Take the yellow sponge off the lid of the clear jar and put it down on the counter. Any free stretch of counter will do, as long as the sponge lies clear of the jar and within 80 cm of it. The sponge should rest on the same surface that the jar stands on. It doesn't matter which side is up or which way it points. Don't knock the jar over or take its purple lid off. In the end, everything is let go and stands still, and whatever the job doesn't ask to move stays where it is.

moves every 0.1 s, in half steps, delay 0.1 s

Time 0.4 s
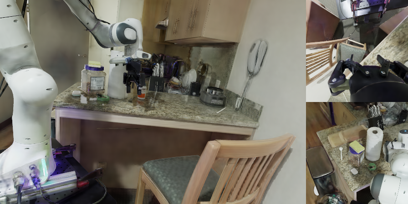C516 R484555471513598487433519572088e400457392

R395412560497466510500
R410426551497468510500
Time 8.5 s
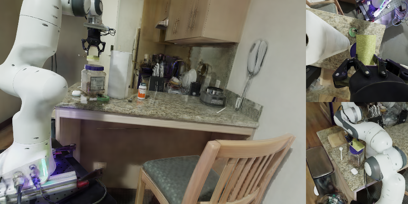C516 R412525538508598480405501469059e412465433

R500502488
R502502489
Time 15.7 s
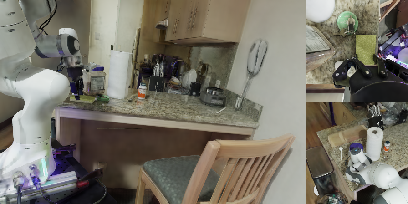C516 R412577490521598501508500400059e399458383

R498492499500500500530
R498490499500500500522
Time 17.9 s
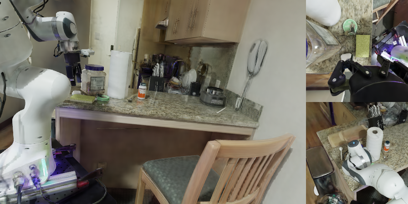C516 R408560490521598501508499400088e398460374

hold
hold
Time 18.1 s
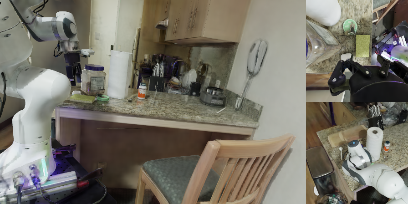C516 R408560490521598501508499400088e398460374

hold
hold
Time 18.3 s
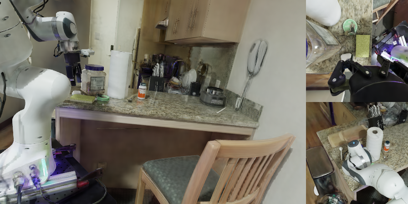C516 R408560490521598501508499400088e398460374

hold
hold
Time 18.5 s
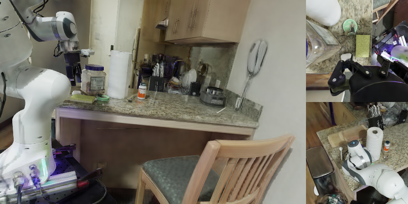C516 R408560490521598501508499400088e398460374

hold
hold
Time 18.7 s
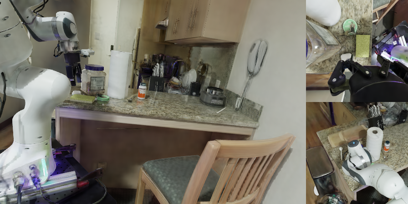C516 R408560490521598501508499400088e398460374

done
